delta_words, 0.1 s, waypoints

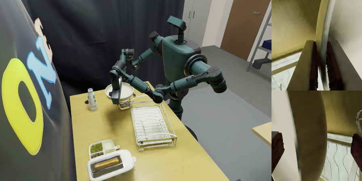R -117 730 1157, -4 64 -77, 4 77 64, 51. L -120 730 955, 1 93 38, 7 -38 92, 6. Camera 962, 0 56 83, 100 0 0

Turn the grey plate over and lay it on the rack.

R down 14 near 17 tipaway 0 close 7 L down 2 away 1 tipaway 0 close 6
